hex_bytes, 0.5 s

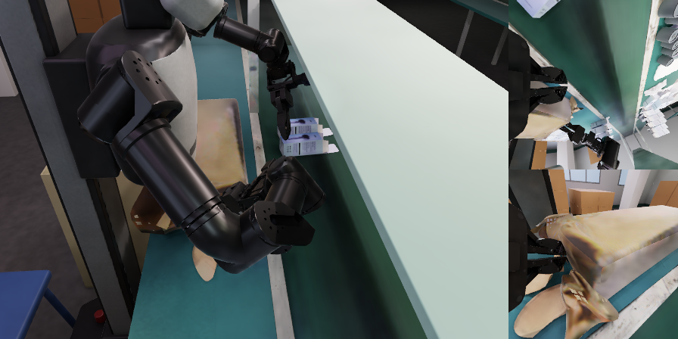R -119 740 826, -60 67 45, 63 74 -25, 0. L 105 669 1121, 6 62 -78, -44 -69 -58, 3. Camera 818, 0 58 81, 100 0 0

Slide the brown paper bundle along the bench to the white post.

8617C981C80780D7F4F73800800800800800800F6B
